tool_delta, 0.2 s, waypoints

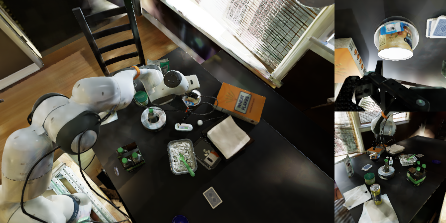R 99 876 558, 25 89 38, -85 2 52, 88. Camera 1065, -1 89 45, 100 1 0

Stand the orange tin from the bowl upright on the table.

R481482557501497505501
